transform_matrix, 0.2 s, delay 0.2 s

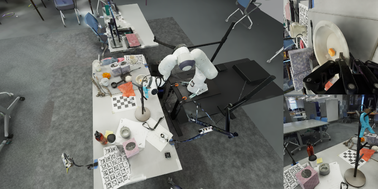R 511 -263 58, 7 -81 -58, -8 57 -82, 12. Camera 811 676 1298, -15 -53 -83, -96 28 0
matrix: -0.994 -0.083 0.068 0.511 -0.103 0.571 -0.814 -0.263 0.029 -0.817 -0.576 0.058; gripper: 0.012

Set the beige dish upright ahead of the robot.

matrix: -0.979 -0.121 0.165 0.490 -0.205 0.550 -0.810 -0.196 0.007 -0.827 -0.563 0.070; gripper: 0.013
